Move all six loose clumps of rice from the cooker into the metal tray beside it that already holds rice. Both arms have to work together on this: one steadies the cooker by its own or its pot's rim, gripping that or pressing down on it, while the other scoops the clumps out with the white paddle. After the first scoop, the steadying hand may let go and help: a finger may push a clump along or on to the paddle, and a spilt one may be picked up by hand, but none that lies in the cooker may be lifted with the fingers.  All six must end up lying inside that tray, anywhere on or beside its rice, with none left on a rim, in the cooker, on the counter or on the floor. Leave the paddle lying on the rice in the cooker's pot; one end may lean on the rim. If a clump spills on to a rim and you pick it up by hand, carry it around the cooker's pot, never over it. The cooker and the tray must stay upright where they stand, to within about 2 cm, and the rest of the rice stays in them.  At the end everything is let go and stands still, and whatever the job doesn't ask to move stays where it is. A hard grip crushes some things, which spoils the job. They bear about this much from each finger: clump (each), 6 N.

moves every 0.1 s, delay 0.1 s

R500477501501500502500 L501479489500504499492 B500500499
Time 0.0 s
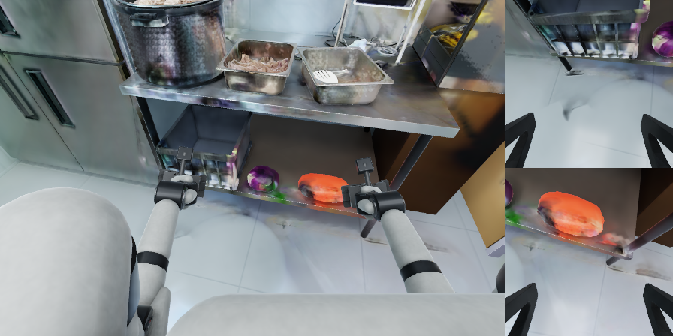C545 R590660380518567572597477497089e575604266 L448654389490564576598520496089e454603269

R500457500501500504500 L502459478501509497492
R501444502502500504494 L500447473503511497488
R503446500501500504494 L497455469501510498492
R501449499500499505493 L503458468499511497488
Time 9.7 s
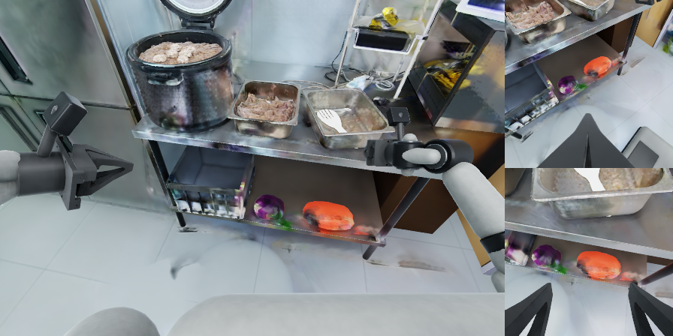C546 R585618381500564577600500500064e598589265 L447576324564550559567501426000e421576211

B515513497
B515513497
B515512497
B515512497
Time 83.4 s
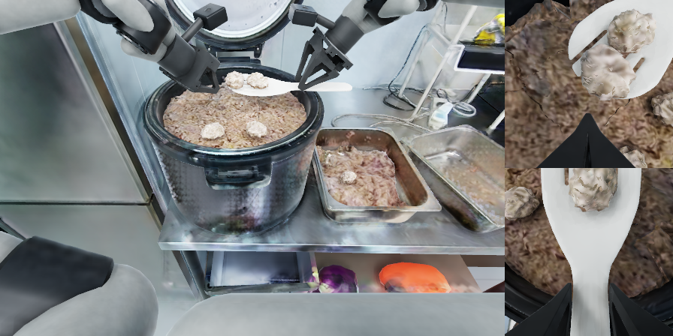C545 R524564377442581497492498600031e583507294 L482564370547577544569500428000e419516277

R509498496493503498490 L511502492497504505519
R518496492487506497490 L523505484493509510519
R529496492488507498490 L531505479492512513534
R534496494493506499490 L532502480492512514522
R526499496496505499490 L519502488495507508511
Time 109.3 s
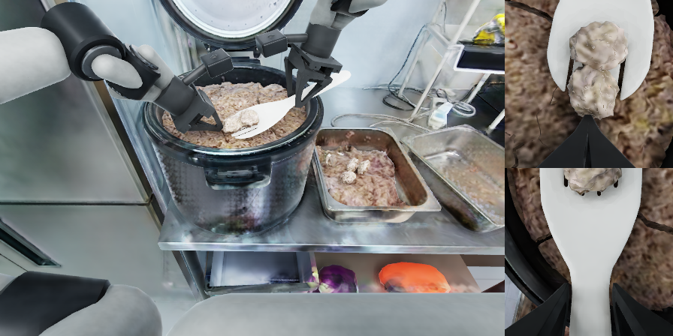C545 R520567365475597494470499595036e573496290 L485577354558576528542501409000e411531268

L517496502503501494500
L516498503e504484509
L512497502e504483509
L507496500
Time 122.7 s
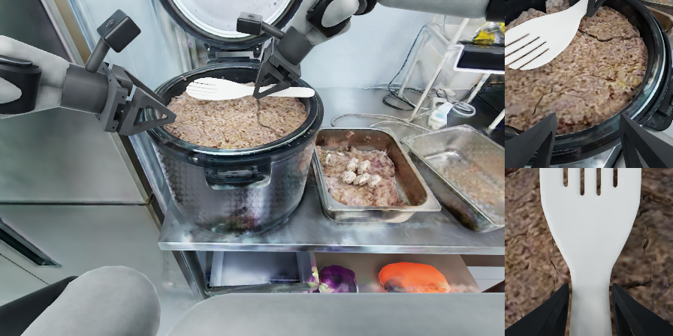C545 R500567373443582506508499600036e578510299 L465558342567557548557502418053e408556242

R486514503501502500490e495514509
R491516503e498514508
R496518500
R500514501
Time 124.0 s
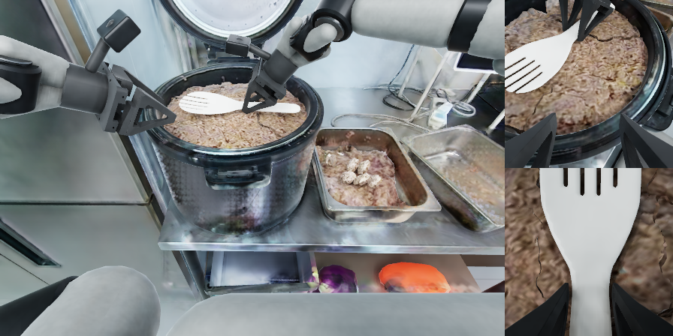C545 R495576374442581507510499599036e576517303 L465558342567557548557502418053e408556242

R500499500500500500505
hold
hold
hold
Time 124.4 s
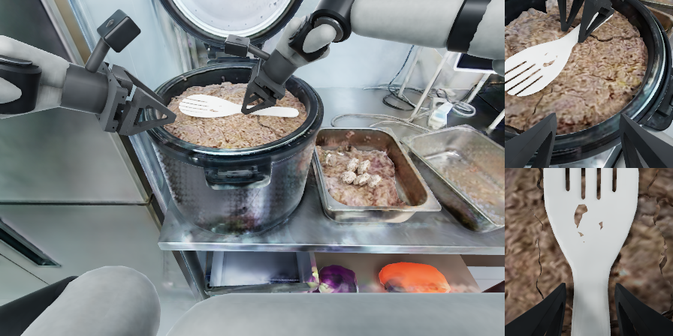C545 R495576374442581507510498599041e576517303 L465558342567557548557502418053e408556242

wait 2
R500496499500500500513
R500492499500500500513
R501482499500500500508
R501473498
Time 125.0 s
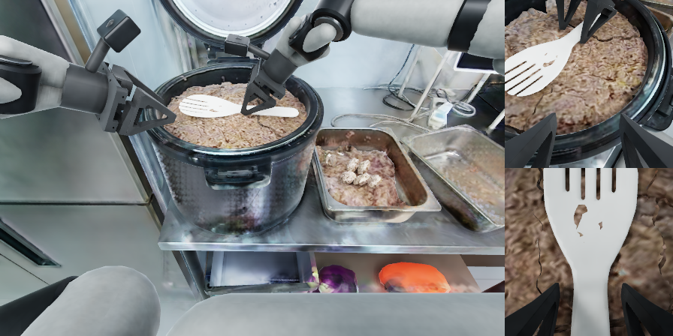C545 R495575374442581507510498599052e576516303 L465558342567557548557502418053e408556242

R507464495
R513463490
R523462486
R528460483
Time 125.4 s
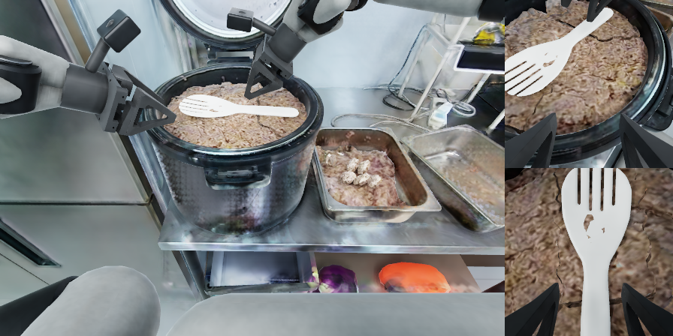C545 R498563371442581507509498600052e579509299 L465558342567557548557502418053e408556242

R531458481
R531458481
R519474489e514491485
R506489496e506499496
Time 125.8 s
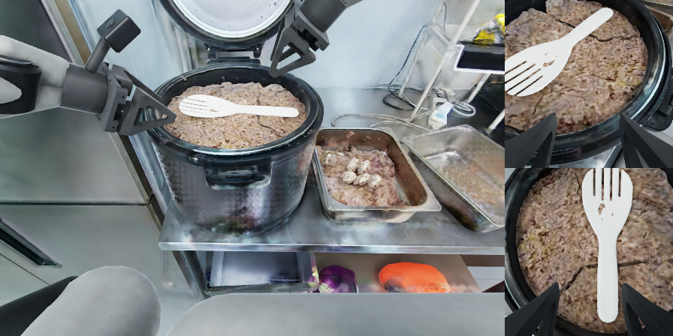C545 R509548365442581508510497599052e587502289 L465558342567557548557502418053e408556242

R499502497
R500506497
R500504498
R500502498
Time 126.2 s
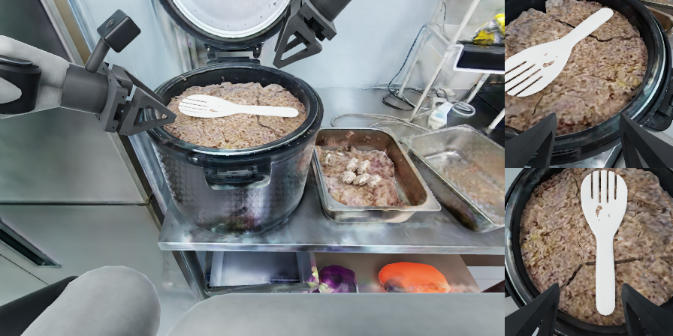C545 R510545364442581509510497599052e588501288 L465558342567557548557502418053e408556242

R500501499
hold
hold
hold
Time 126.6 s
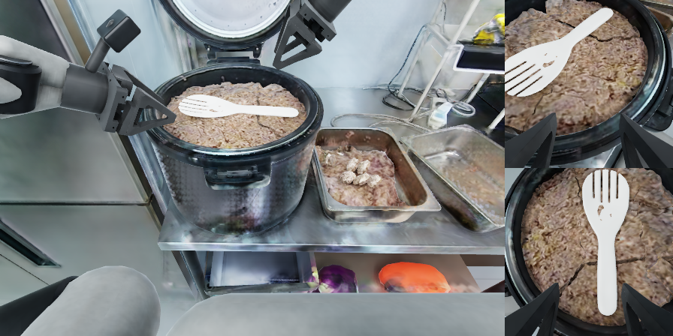C545 R510546364442581508510497599052e588501288 L465558342567557548557502418053e408556242

hold
hold
hold
hold
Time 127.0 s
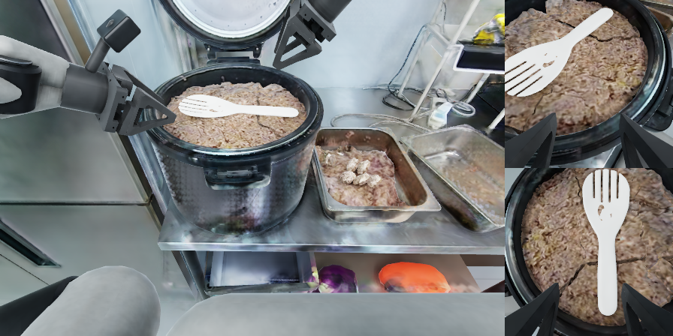C545 R510546364442581508510498599052e588501288 L465558342567557548557502418053e408556242

hold
hold
hold
hold
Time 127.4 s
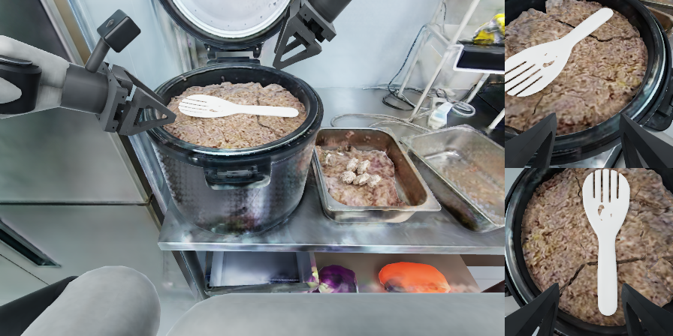C545 R510546364442581508510498599052e588501288 L465558342567557548557502418053e408556242

done
